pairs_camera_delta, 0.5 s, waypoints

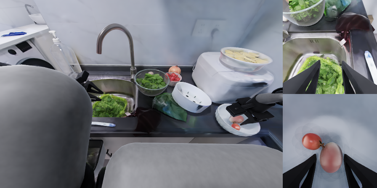R 455 116 447, 0 70 72, -16 -71 69, 52. L -203 10 462, 83 32 47, 4 79 -61, 40. Base. Camera 436, 0 -70 -72

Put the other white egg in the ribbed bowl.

R: position x=-21 y=-66 z=-57 rotation rx=+2.0 ry=+1.8 rz=+6.8 grip=+12 | L: position x=+0 y=+1 z=+0 rotation rx=-0.1 ry=+0.0 rz=+0.0 grip=+1 | base forward=+0 left=+0 turn_left=+0.0
